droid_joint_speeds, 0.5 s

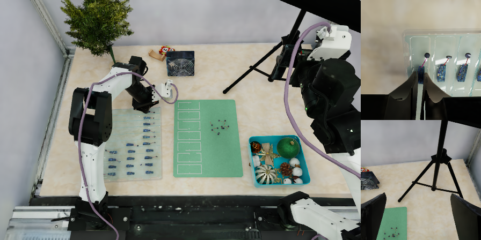R joints 21 56 78 -28 24 4, 315 -265 424, 99 -7 -11, -8 -100 -4, 86. L joints -13 127 97 -54 22 72, 417 173 20, 0 -40 -92, -100 -5 2, 10. Camera -155 16 959, 49 2 -87, 0 -100 -2

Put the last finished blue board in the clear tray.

[0.00, 0.00, 0.00, 0.00, 0.00, 0.00, 0.00, 0.02, -0.01, 0.24, -0.23, 0.01, -0.36, 0.71]
